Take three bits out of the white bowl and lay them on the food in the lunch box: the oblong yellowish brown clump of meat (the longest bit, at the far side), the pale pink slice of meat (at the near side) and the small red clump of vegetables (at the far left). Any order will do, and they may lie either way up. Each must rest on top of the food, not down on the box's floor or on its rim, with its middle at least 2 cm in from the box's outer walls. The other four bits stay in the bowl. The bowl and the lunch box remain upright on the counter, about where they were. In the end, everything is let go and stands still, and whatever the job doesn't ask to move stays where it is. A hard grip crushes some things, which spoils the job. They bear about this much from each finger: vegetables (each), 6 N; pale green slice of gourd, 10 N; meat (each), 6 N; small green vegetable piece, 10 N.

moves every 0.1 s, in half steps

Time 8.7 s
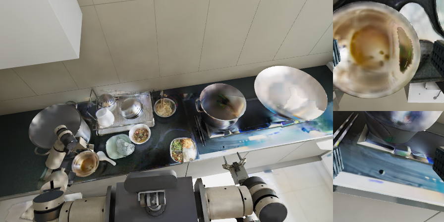C558 R588803360491533594594471519077e597769221 L366803364503600503600497509077e342767322

L520498510500502500467
L536496521503502499468
L564490538505506498476e515472532
L587488550505510498494e524460544
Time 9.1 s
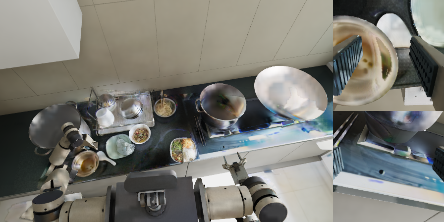C558 R588803360491533594594471519077e597769221 L377802370504600505600495505044e347764327

L594488553506512501500
L599488556509514500500
L601490557510516498500
L602492555510516498500
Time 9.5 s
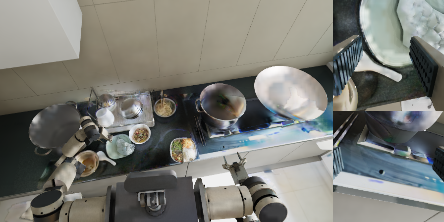C558 R588803360491533594594471519077e597769221 L399800383506599511600495494044e360758336

L602496555510516498500
L601500557510516498500
L601506557510514498500
L600510554508514497500
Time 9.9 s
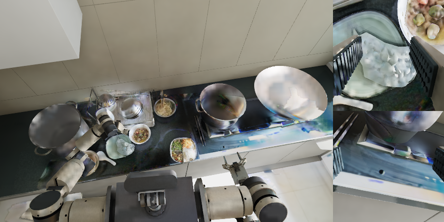C558 R588803360491533594594471519077e597769221 L422801396509598518598494482044e375752341

L600514554507512499500
L596516554506510501500
L582520543503506499500
L568522533
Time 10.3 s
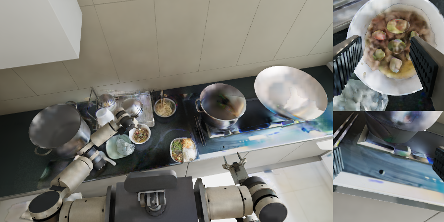C558 R588803360491533594594471519077e597769221 L441806407511597521597494476044e392744343

L543522522
L524516510
L511510506
hold
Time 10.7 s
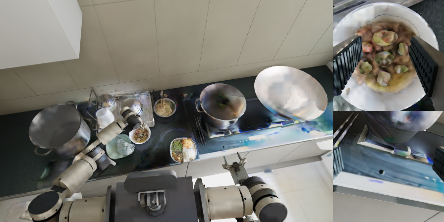C558 R588803360491533594594471519077e597769221 L446809409511597521597494476044e399740342

hold
hold
L500520504
L503540508503500499500
L503552506
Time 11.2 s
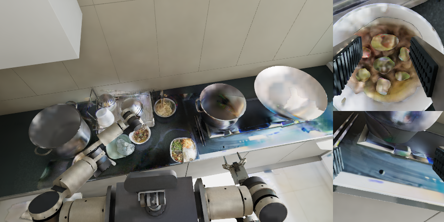C558 R588803360491533594594471519077e597769221 L447815411511597522597494476044e400742342

L503558506
L504548505
L503538504e512506495
L501526503e504508497
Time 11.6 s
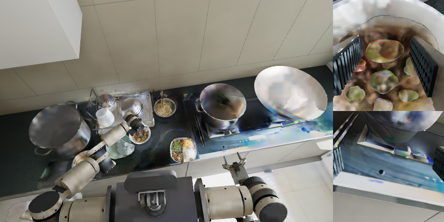C558 R588803360491533594594471519077e597769221 L447825412511597522597494476044e404742340

L501518498e496512500
L501510498e491514500
Le488512501
Le487512502
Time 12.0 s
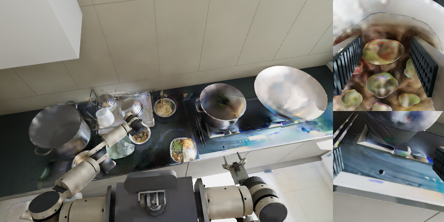C558 R588803360491533594594471519077e597769221 L447826412511597522597494476044e405742340

Le487512502
Le487512502
L497500501502500501490e486514502
L495500502503500499490e483516502
L496502500500500500488
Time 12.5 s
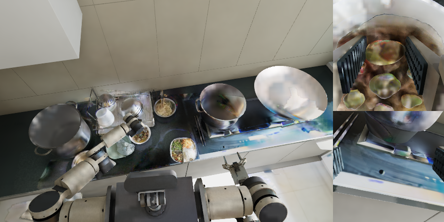C558 R588803360491533594594471519077e597769221 L447826412511597523597494476035e403744340

L496502500500500500494
hold
hold
L500486500
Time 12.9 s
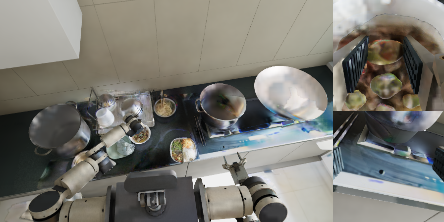C558 R588803360491533594594471519077e597769221 L447826412512597523597494476032e402744341

L500472500
L505454498
L508440497
L508450497
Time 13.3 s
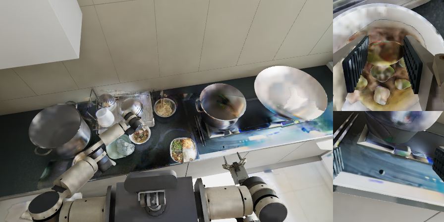C558 R588803360491533594594471519077e597769221 L448816411511597522597494476032e401742342

L506462497
L503480499
L502496501
hold
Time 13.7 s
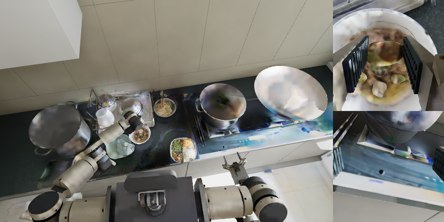C558 R588803360491533594594471519077e597769221 L448812411512597523597494476032e401741342

hold
hold
L518498487501506498500
L535498471505510496500
L561498453509520491500
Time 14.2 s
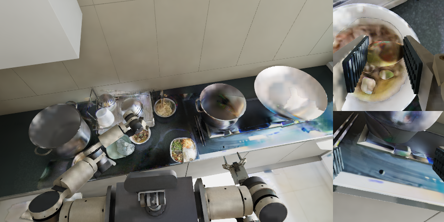C558 R588803360491533594594471519077e597769221 L455811407516596525595492470032e399746341

L582498437512530486500
L592498431515538481500
L592500428517542480500
L590502427517544480500e498578461
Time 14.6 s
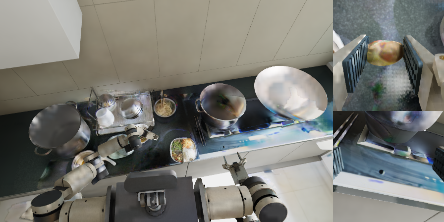C558 R588803360491533594594471519077e597769221 L475810392537588528580485441032e395761336

L590502427518546478500e506576454
L595504426516544477500
L590506427516542481500
L583508433515534485500
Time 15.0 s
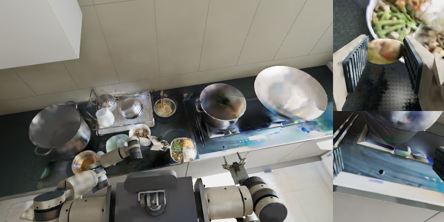C558 R588803360491533594594471519077e597769221 L495811377559577524553485417032e397773328

L577510439512528486500e536542453
L564520450507520490500e543540448
L554532461503510495500
L534538477
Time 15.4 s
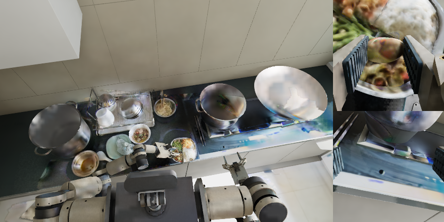C558 R588803360491533594594471519077e597769221 L509816368567572520542487410032e403779320

L518542491
L510532498e521514473
L504522497e518514473
L505510496
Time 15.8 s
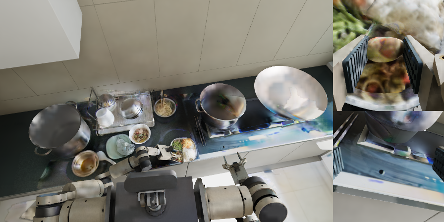C558 R588803360491533594594471519077e597769221 L511822367567572520541487410032e406781316

hold
hold
hold
L498500499500500500512
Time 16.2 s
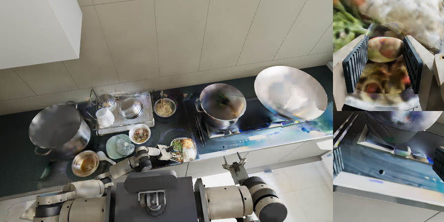C558 R588803360491533594594471519077e597769221 L511822367567572520541487410033e406781316

L498500499500500500512
L495478497500500500508
L490456497
L462442516
